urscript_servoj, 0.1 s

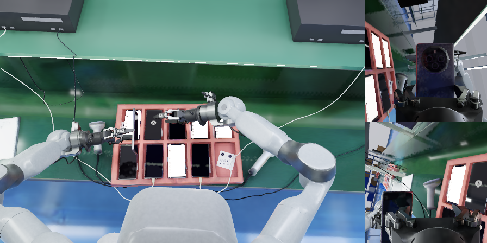R joints 20 52 -74 73 137 -40 -15, 574 57 224, 9 88 -47, 25 -48 -84, 88. L joints -12 -35 85 -68 -123 33 70, 495 151 254, 19 -98 5, -17 2 99, 78. Camera -6 -39 1314, 47 0 -88, 4 -100 1
servoj([0.3468, 0.9157, -1.2940, 1.2670, 2.3863, -0.6916, -0.2619]) # right
rq_move(3) # right
servoj([-0.2013, -0.6037, 1.4793, -1.1901, -2.1400, 0.5813, 1.2186]) # left
rq_move(33) # left

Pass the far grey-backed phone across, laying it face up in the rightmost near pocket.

servoj([0.3237, 0.9448, -1.3298, 1.2007, 2.3645, -0.7173, -0.4813]) # right
rq_move(1) # right
rq_move(150) # left
